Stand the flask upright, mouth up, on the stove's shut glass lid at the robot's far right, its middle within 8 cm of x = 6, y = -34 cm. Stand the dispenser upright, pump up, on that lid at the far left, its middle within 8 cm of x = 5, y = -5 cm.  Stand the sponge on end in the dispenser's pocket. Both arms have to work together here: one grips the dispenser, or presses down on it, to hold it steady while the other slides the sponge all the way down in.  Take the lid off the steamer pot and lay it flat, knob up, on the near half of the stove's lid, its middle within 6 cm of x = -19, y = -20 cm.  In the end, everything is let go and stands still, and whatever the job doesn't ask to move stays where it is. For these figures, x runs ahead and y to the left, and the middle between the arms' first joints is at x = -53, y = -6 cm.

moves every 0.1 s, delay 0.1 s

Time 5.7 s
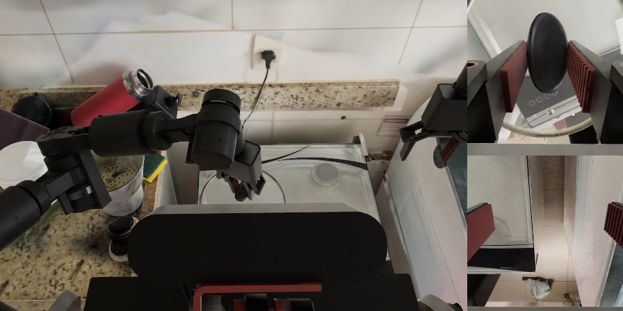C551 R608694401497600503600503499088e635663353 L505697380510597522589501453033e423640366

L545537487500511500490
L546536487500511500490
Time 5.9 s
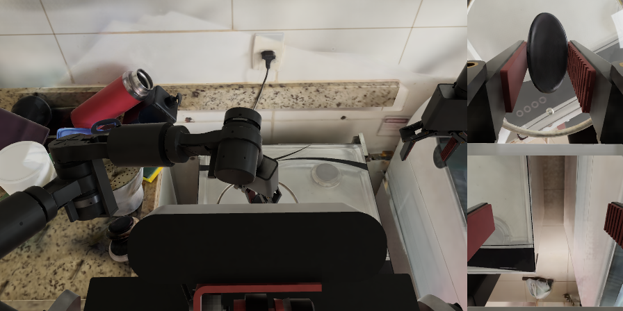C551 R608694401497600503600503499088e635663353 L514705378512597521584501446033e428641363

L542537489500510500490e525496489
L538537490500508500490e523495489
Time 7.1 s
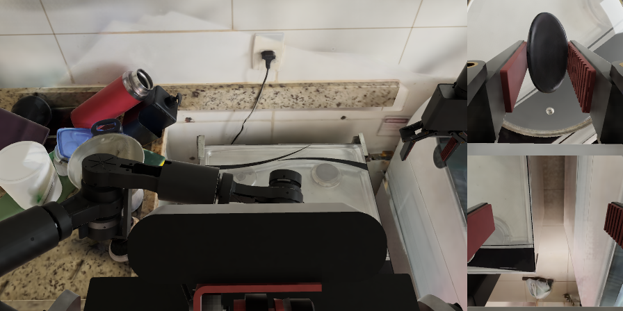C551 R608694401497600503600503499088e635663353 L535737373516597519574501433033e440643354

hold
hold
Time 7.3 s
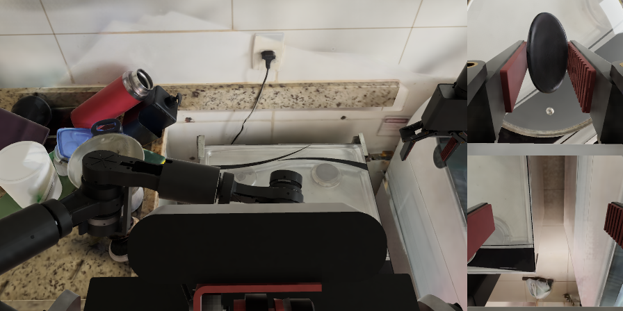C551 R608694401497600503600503499088e635663353 L535737373516597519574501433033e441642355

hold
L500500500500500500528
L500500500500500500528
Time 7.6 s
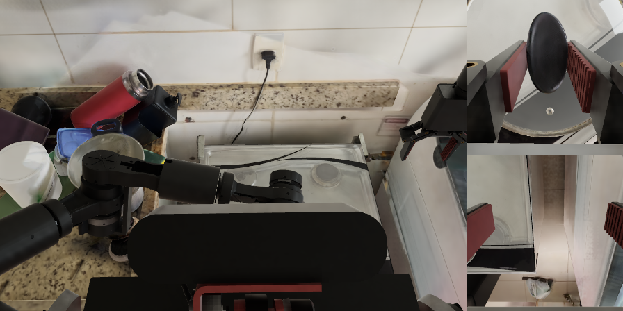C551 R608694401497600503600503499088e635663353 L535737373516597519574501433033e441642355

L500500499500500500526
L500500500500500500509
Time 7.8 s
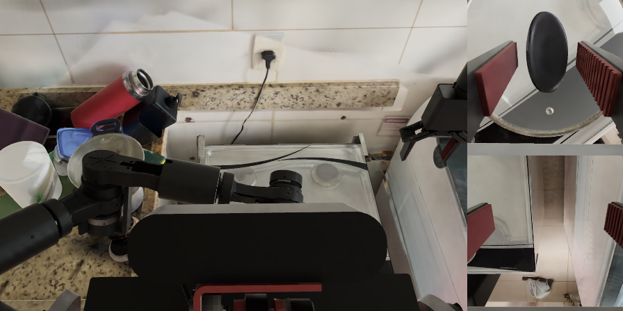C551 R608694401497600503600503499088e635663353 L535737373516597519574501433055e441642355

hold
hold
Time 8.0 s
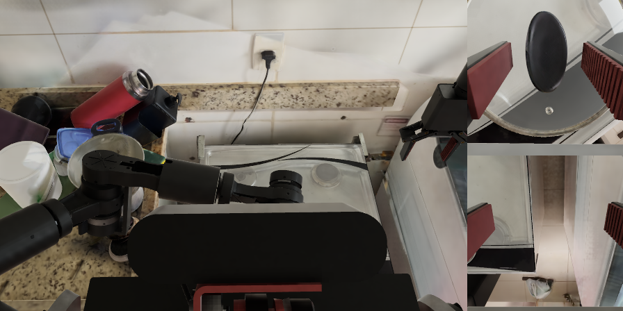C551 R608694401497600503600503499088e635663353 L535737373516597519574501433059e441642355

hold
L499494499
L499487498
L497475497
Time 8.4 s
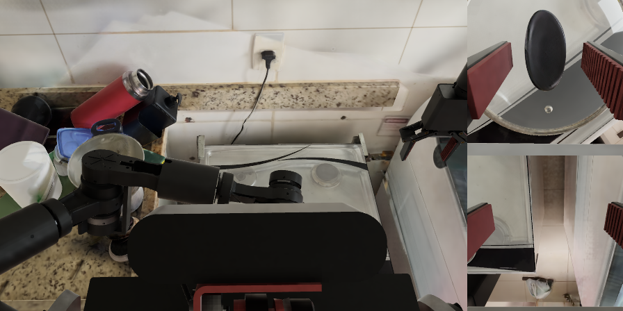C551 R608694401497600503600503499088e635663353 L535736372516597519574501433059e440642355

L495463497
L485457507502501501526e488473520
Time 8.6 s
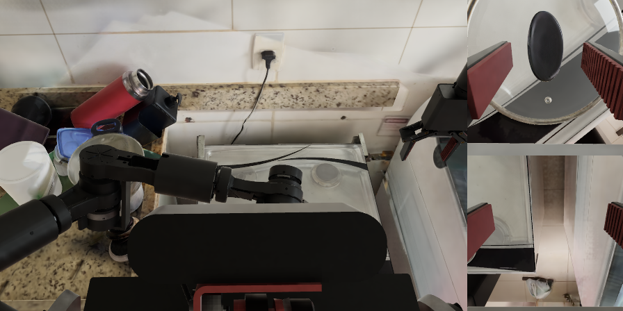C551 R608694401497600503600503499088e635663353 L534731371516597519574501433059e439639357

L476454516504502502526e482470524
L469459527505503502519
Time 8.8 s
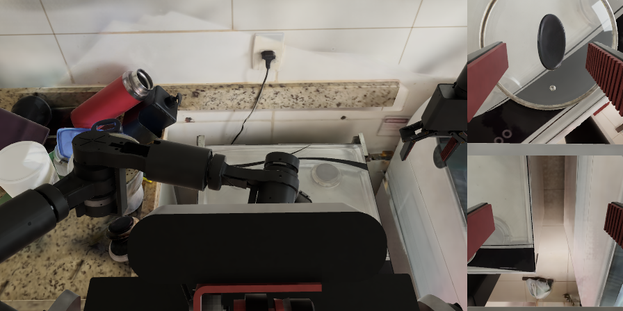C551 R608694401497600503600503499088e635663353 L530721373515597520574502432074e437635361

L465466534505504503500
L463469535505504503500
